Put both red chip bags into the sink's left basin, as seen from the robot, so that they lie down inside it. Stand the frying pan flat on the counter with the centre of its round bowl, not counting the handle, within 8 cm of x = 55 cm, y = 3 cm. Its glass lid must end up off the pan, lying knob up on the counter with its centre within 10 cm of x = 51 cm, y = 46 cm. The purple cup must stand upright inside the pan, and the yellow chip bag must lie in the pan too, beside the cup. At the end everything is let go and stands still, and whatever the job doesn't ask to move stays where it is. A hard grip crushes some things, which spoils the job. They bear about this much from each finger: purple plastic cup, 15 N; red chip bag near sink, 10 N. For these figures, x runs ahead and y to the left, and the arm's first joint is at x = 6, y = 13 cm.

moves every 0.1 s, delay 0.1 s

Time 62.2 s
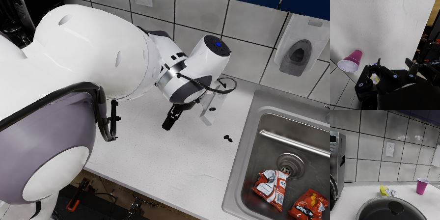C553 R506687373473596508457495410087e459560289

R501490517505499499500
R501491517505499499500
R500491515504499499500
R501493511503499500500
R501495507
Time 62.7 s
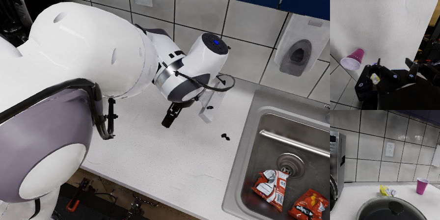C553 R505685375474596511457498410087e458560289

R502497503
hold
hold
hold
R498501500
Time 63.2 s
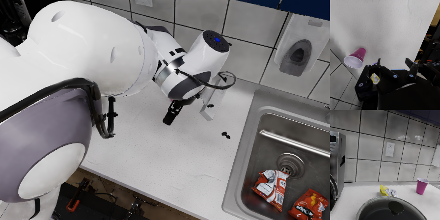C553 R506684376474596512457499410087e458559289

R498501500
R498501500
R498501500
R498501500
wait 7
R499499502e500500501
R496499506e500500502
R490498513500499501500e501501504
R483498520e501502507
R476497528500499502500e502503511
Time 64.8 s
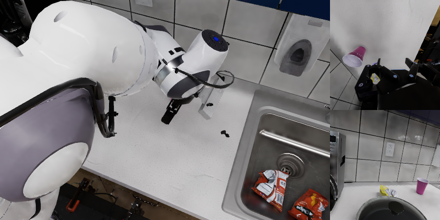C553 R504684378473596512459500409087e459560290

R469497533499499503500e502504514
R462497537498498503500e502505517
R455498541498498504500e502506520
R449499543498498504500e501507523
R442500544497498504500e500508526
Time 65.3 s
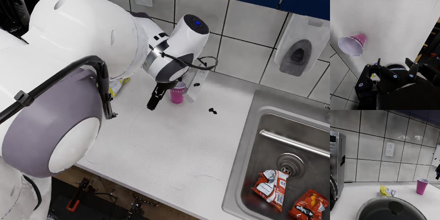C553 R490683392469594510464498407087e459561295

R436502544496497504500e498509529
R430503543495497504500e495510533
R425505541494497504500e492511535
R420507538493496503500e488512537
R416509534493496503500e483512538
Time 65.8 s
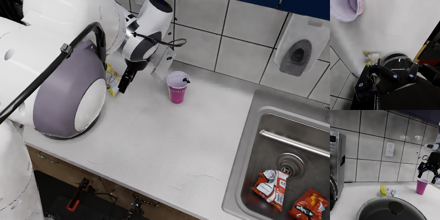C553 R463682409464593504471493405087e456563306

R413510530492496502500e478513538
R410512524492496501500e474513537
R409513519492495499500e469514536
R409514514492495498500e465514533
R410514508492495497500e461514530
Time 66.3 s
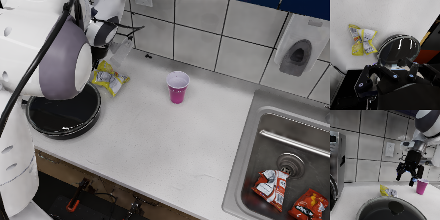C553 R423685421461592492481484403087e445568319

R413515504492496496500e459514527
R416515499493496495500e457514523
R421515496494496494500e457514519
R426514492494496494500e457513515
R432513490495496494500e458513512
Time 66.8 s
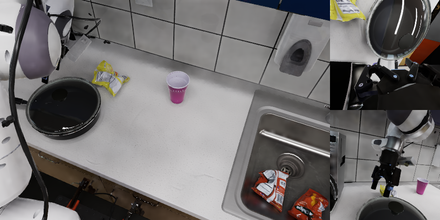C553 R391688421466592483489478403087e432571327

R439512489496497494500e461512508
R447512489497498494500e464511506
R456511489497498494500e468510504
R465510491498499494500e473509502
R475509493498500495500e479507502
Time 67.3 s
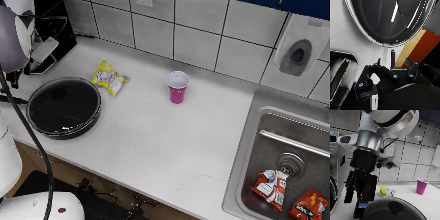C553 R364690415472593477495475403087e418574329

R486508497499501496500e486506502
R496507499499502497500e492504502
R503507501499502497500
R506506502499503497500
R505506501499503497500
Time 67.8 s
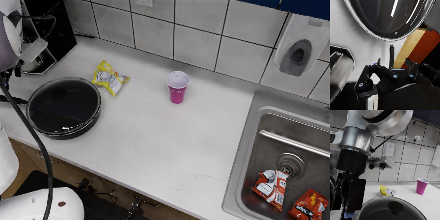C553 R359691414474594476496474403087e414575329

R504506501499502498500
R504506500499502498500
R503506500
R502504500
R501502500
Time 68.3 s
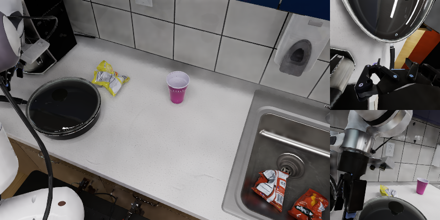C553 R361692415475594476494474404087e414576329

hold
hold
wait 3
R500509495500499500493
R499519491501498500493
R497529486501497500488
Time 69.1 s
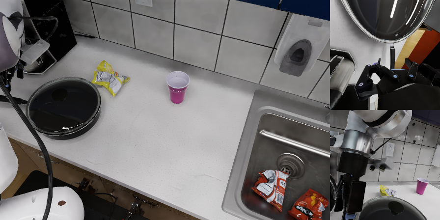C553 R360693414475594475493473404080e413576330

R496534485502496501493
R497530487502496501495
R496526490502497502490
R496521492502498502490
R496517494503498502493
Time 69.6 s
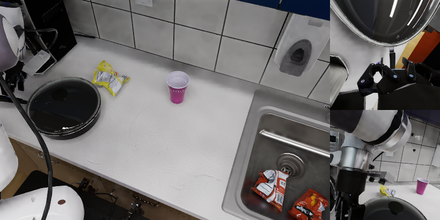C553 R360703410477594474495472404066e412578331

R496513495503498502500
R495512495502498503491
R495511496502498503491
R495511496502499503494
R496511496502499503500
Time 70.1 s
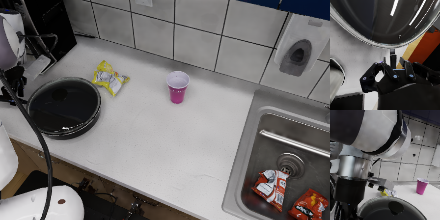C553 R359707409477594475495473404053e411580332

R495512496502499503500
R496509497502499502500
R496506497502498502460
R497504498502498502460
R497502499502499503460
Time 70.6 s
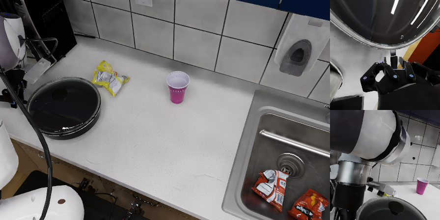C553 R358710408477594474495473404040e410580333

R498502499502499503460
R498502499502499503470
R499502499502499502475
R499502499502499502475
R499502499502499501475
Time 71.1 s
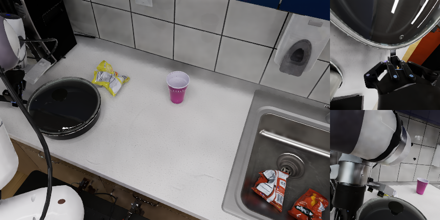C553 R358710408476594475496473404026e410580333

R499502499
R499502499
R499502499
R499502499
R499502499
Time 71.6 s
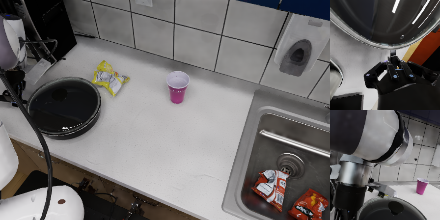C553 R357710408475594476496475403025e411579332

R499502499
R499502499
R499502499
R499502499
R499502499
R499502499
R499502499
R499502499
R499502499
R499502499
R499502499
R499502499
R499494499
R499486499
R499480499
R499475499
R499475499
R499475499
R504476497
R508477494
R516479490
R522483487
R531486483
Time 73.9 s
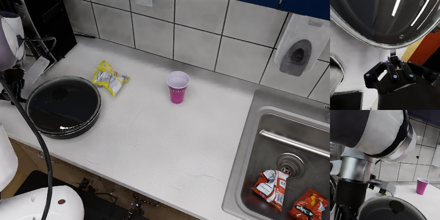C553 R359707407475594477498476403026e412577330

R537488481
R544489479
R547489478
R550489478
R551488479
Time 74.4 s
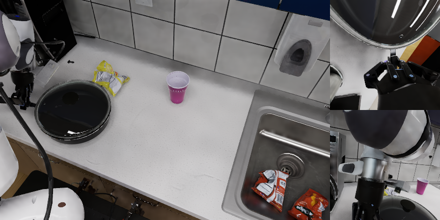C553 R370707401476594476498475403026e416573326

R551488481
R551488482
R550488484
R550488485
R550488486
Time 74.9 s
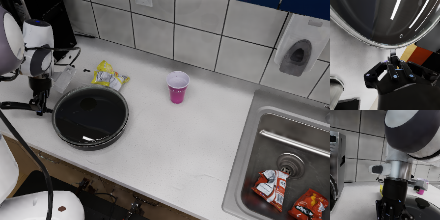C553 R389707394476594476498475403026e422568321

R550488486
R549488487
R549488487
R549488487
R550488487
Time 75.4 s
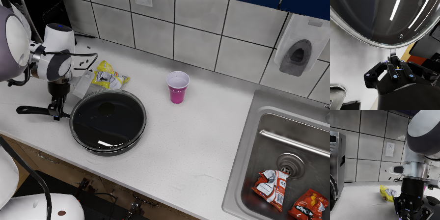C553 R404707390475594476498475403026e426565317

R551488487
R552488487
R552488487
R552488487
R552487487
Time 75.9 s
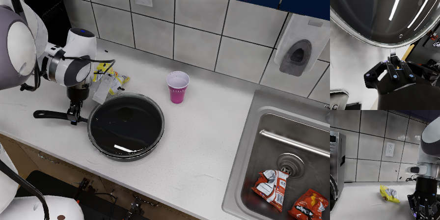C553 R421707385475594477497475403026e431563314

R552487487
R552487488
R552486488
R551486489
R551486489
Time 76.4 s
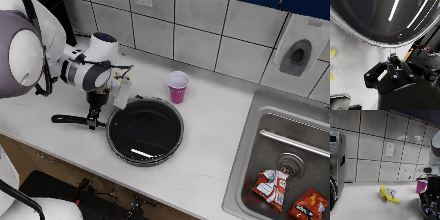C553 R438707380475594477497476403026e435562312

R546486491
R543486492
R536486493
R531486495
R525486497
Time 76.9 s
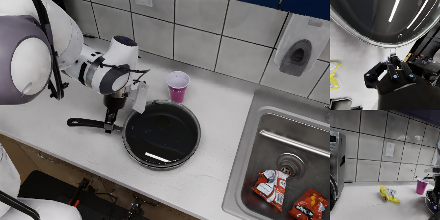C553 R453707376475594478497476403025e439562311

R521486498
R516486499
R513486500
R510488501
R508490502
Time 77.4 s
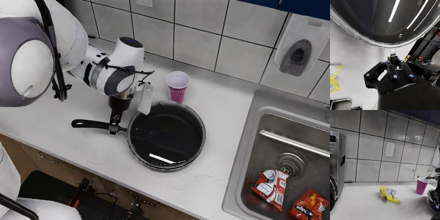C553 R456707376475594478497476403025e439562311

R506494502
R505496502
R504499502
R504499502
R504502503
R505504503
R505505504
R505503504
R506501505
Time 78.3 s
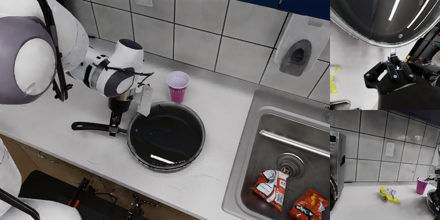C553 R455709375475594477497475403025e439562312

R506499505
R506498505
R505497506
R505497506
R505497506
R505497505
R504497505
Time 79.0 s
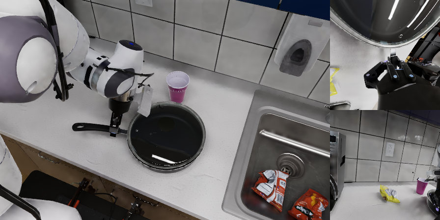C553 R456710375476594477497475403025e440563313

R503497503
R501497501
R500498500
hold
R499499498
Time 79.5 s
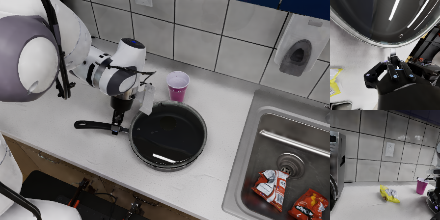C553 R457709376475594477497475403025e440563313

R499500498
R499500498
R499500498
R499500498
R499500498
R499500498
R499500498
R499500498499500500534
R499500498499500500534
R499500498499500500534
R500501499500500500525
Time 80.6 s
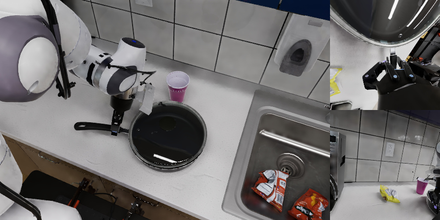C553 R456709376475594476497474403044e440563313

R500502499500500499516
R501502499500500499506
R501502499
R500502499
R500502499
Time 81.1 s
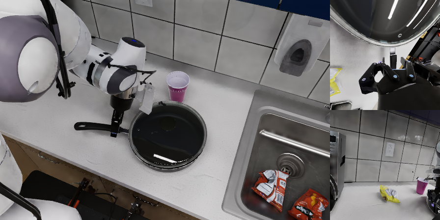C553 R457709376475594476497474403060e440563313

R500502499
hold
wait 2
R506484505501500500509
R511466509501500500509
R521456507501500500514
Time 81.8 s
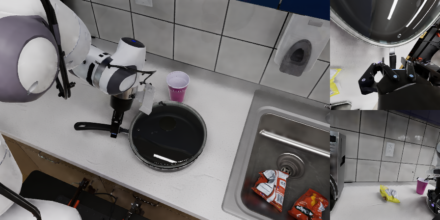C553 R457708376476594476497474403066e440563312

R527450503500500501507
R534454497500501501512
R537459493499501502506
R540468492500501500509
R542474494502501499500
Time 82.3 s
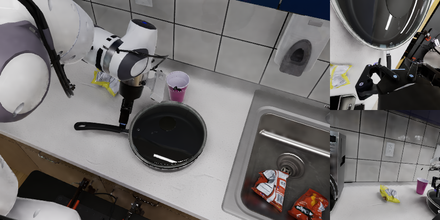C553 R470692376477595477494475403083e441559304

R544481495505502496500
R545485496507503493500
R547490498510504490500
R545494498510504490500
R531497497508504493500
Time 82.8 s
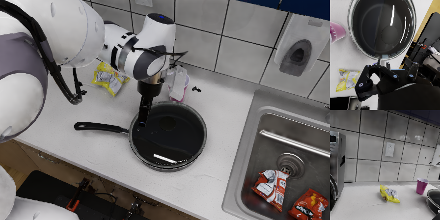C553 R486687375485598485488483402087e443558299

R527498496507504493500
R524498498506504494500
R523498498506504494500
R521497498505503495500
R516497498504502496500
